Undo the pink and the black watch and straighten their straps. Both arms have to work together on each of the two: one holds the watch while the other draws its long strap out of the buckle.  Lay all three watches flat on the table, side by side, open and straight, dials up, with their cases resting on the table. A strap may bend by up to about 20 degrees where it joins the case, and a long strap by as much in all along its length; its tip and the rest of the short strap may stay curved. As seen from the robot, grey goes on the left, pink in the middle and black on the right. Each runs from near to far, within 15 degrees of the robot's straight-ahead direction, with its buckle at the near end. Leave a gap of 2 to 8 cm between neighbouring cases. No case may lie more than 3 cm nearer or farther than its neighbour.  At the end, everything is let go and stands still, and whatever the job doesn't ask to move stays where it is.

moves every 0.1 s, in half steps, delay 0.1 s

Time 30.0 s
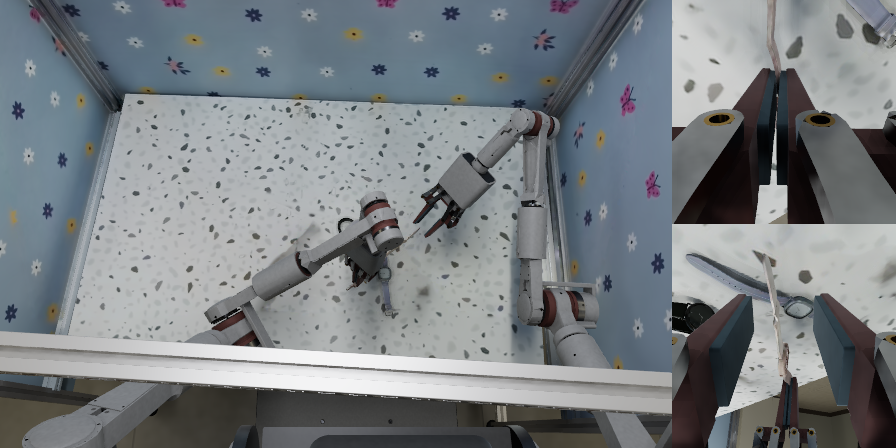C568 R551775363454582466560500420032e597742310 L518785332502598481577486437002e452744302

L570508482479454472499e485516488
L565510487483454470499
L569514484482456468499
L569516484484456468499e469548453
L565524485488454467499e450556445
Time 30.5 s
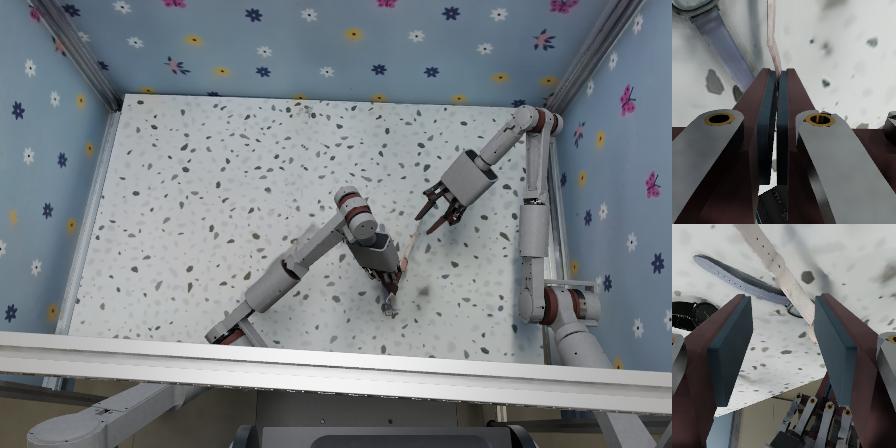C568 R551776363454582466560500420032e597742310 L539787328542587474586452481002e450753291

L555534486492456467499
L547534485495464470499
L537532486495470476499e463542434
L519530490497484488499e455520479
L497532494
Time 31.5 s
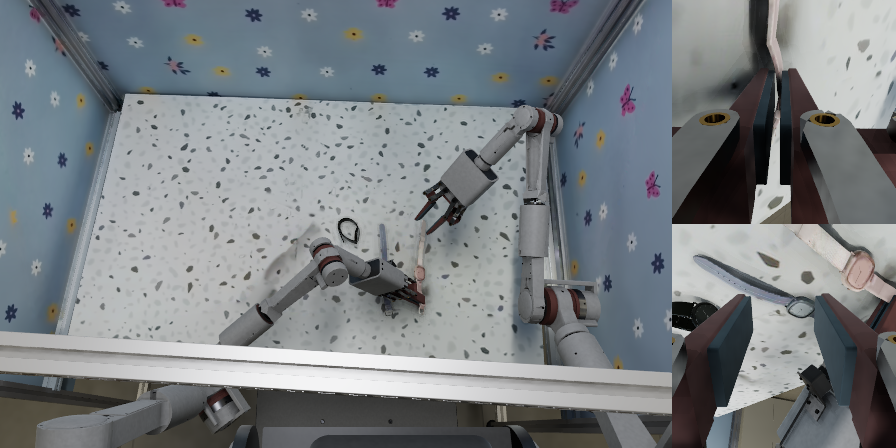C568 R551776363454582466560500420033e597742310 L550798326567573488574433508011e436765278

L488494499500500500507
L484490500500500504509
L478486500501500508506
L480466502500500520507e507474547
L482450500500500532505e532454573
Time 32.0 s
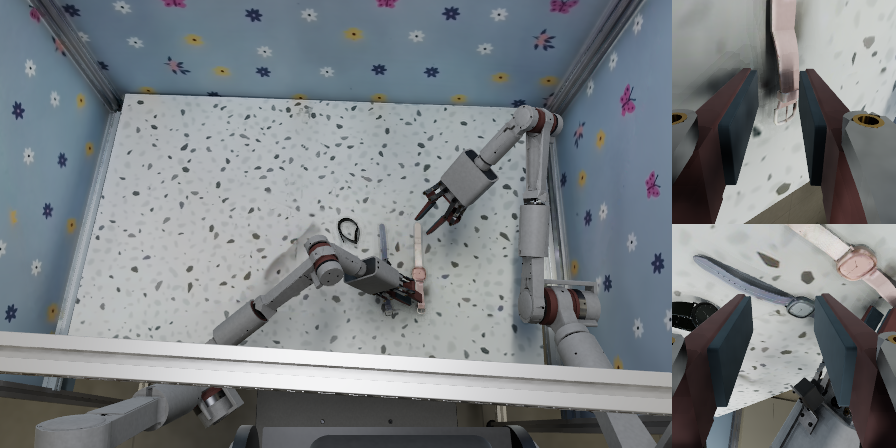C568 R551776363454582466560500420033e597742310 L545795325560579486580441510022e434763282

L475434507495488525506
L464432506488472517500
L431442516482460516507
L402450527476452517505
R472504499507508487511 L391466536471450515507
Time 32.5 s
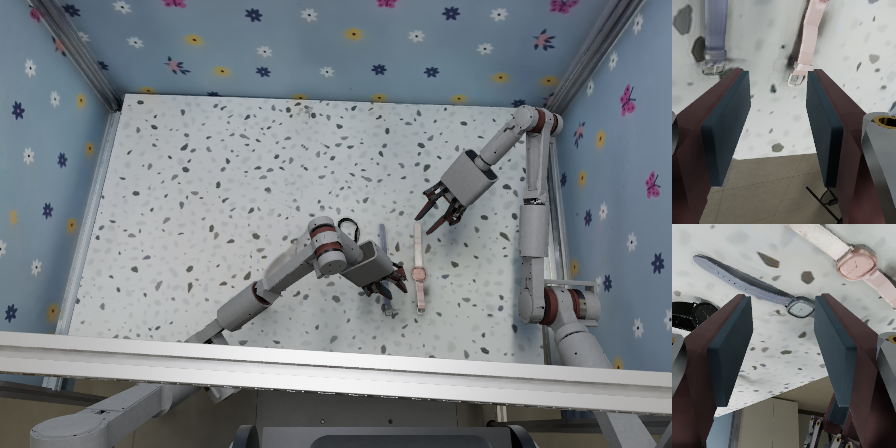C568 R551776363454582466560500420033e594742309 L529779328546588488583462542031e436757291

R442508500513514474511 L391474538471450511505e453494515
R413510497516514466521 L390480538471450507500e445496512
R399512499520518458516 L384482541470450505500
R391510498519518456510 L386482539468448500500
R391510496517516454500 L388482540467448496500
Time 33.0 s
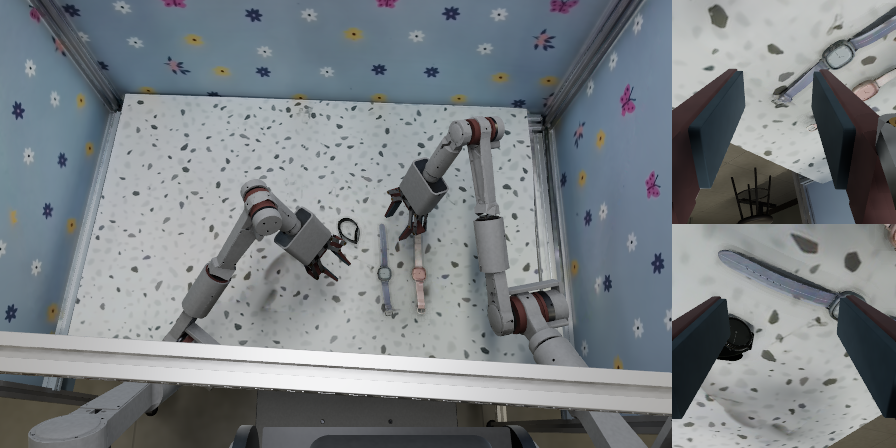C568 R529780363482597486542495410056e578740305 L499773338547587484552487584034e427757292

R409508496512514460500 L405488535473456493500
R423504496509512469500 L421490529479464492500
R460500498504506483500 L457494515490482497500
R490498497 L490498505
hold
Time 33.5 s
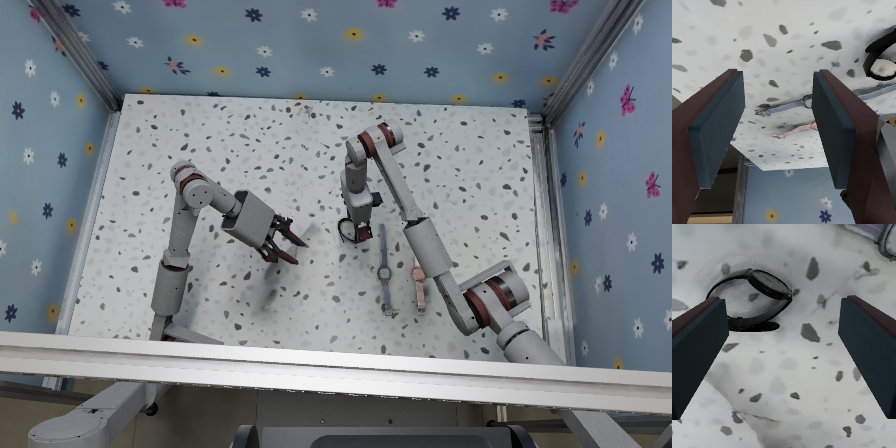C568 R514781363504600494533493406056e562731304 L482770344555582484528500596034e421758291

hold
hold
R492516499500504500477
R485534496500508500477
R485542494500510500485
R483542492500510500500
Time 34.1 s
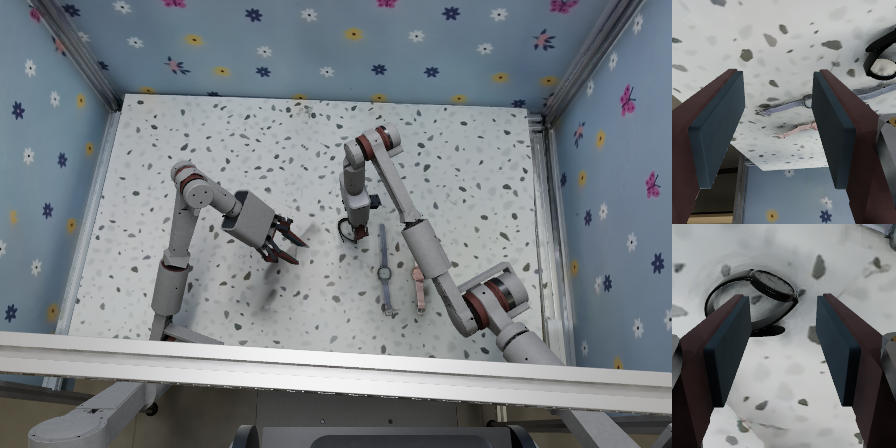C568 R512787363504600494527493404033e562732304 L482770344555582484528500596034e421758291

R491538493e510510501
R500536496e516510502
R506534499
R502530498
R500522498
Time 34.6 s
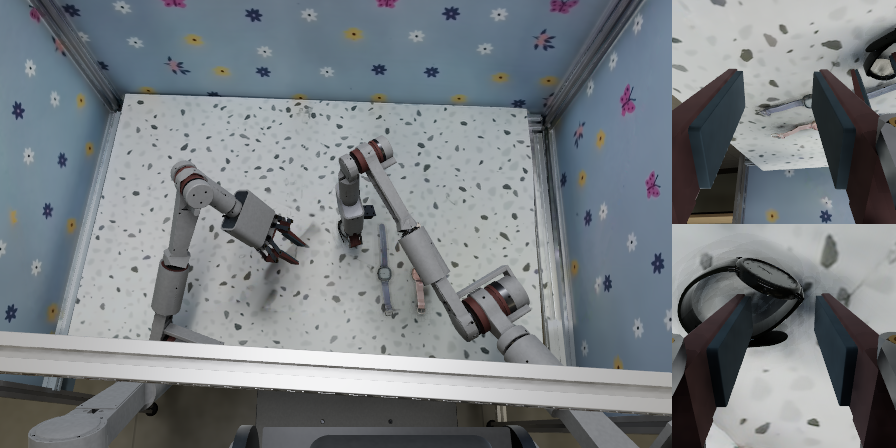C568 R510796362504600494525493404033e563734302 L482770344555582484528500596034e421758291

R502514498
R500506500502516500494e510506503
R498502500506532499494e510508501
R500502502506534497488
R496502500506534499492
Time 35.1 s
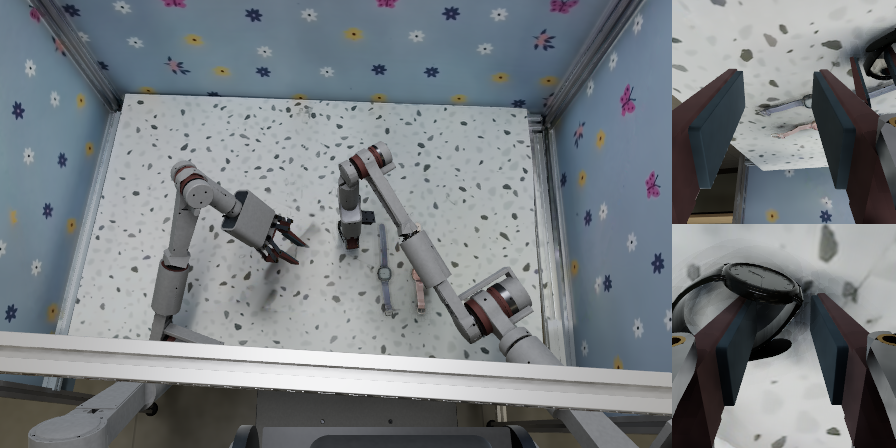C568 R511798362504600496506495400025e564736301 L482770344555582484528500596034e421758291

R496500502506534499489
R498502502506534499493
R498500502506530499490
R498500502504526500494e511502505
R498500504502516500488e515500512
